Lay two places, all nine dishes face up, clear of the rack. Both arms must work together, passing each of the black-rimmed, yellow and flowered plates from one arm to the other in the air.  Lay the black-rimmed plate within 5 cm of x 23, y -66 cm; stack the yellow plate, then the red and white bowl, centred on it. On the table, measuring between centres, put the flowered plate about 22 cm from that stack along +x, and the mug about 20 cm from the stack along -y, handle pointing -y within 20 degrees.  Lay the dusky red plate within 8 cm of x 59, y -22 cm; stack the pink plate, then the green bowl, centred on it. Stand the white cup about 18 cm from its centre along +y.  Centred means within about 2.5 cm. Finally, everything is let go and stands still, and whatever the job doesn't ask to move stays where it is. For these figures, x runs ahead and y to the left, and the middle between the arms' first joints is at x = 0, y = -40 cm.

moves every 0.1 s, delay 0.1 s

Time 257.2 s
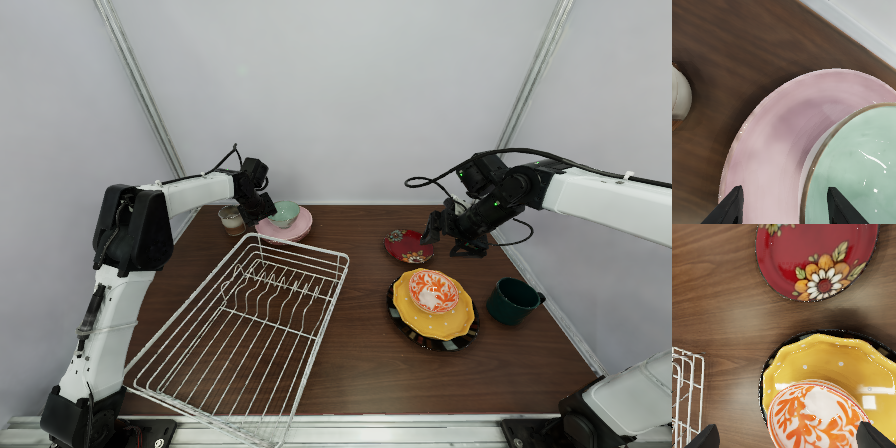C538 R558602357468590530592537487078 L439624418501585552586473543050

L505431485506501498510
L504435483505500498507
L502456485503500499500
L502470488
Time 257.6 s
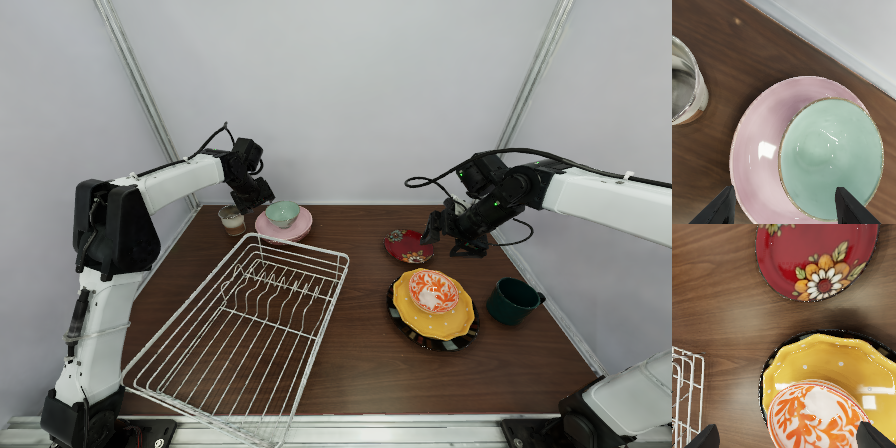C538 R558602357468590530592537487078 L440610415502584555586471542059

L502475492503500499500
L503476495504500498500
L503475496505500498500
L504475496505501498500
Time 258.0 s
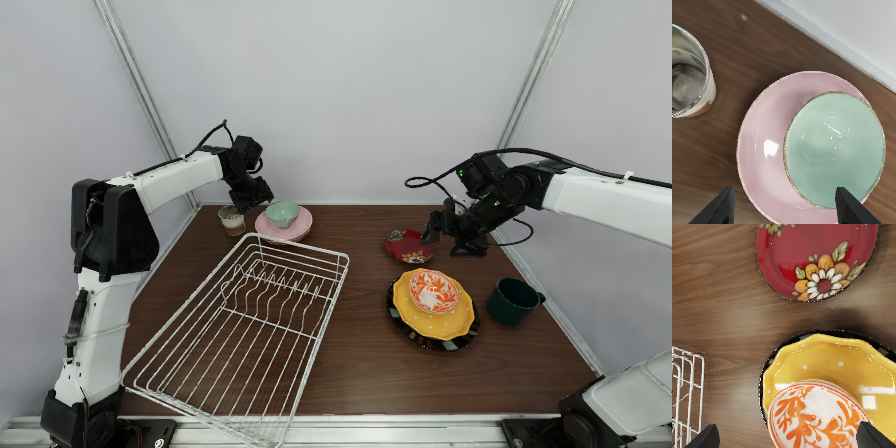C538 R558602357468590530592537487078 L439609414501585553586472543060

L503477497504501498500
L502485497503501499500
L500497499
L500507500
